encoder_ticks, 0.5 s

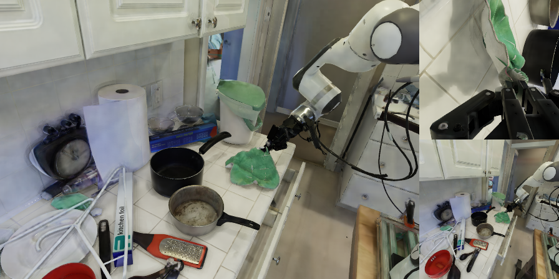R joints -24 34 -24 -112 69 102 -54, 502 -255 89, 43 69 -58, 33 47 82, 10. Camera 320 565 602, 39 -76 -52, -86 -50 8
1770,2439,1771,773,2831,3208,1432,10

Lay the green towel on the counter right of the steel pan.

1722,2528,1783,868,2850,3161,1403,0
